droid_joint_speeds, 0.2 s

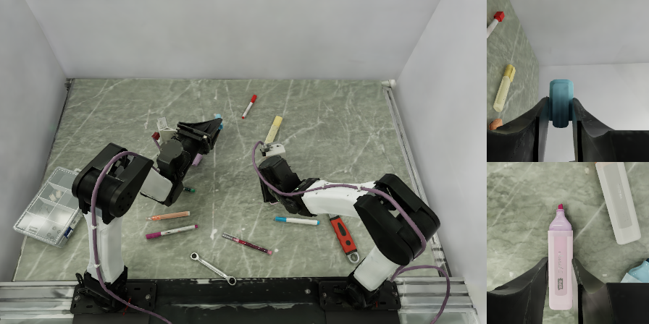R joints 41 94 41 4 18 18, 300 -95 19, 67 18 -72, 27 -96 1, 23. L joints -26 116 42 75 -3 -88, 441 59 141, 92 -39 3, -3 -1 100, 23. Camera -180 15 950, 52 -3 -85, -2 -100 3

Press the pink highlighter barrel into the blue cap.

[0.02, -0.18, 0.09, -0.22, 0.00, 0.10, 1.00, 0.08, 0.00, 0.05, -0.08, 0.29, -0.02, 1.00]
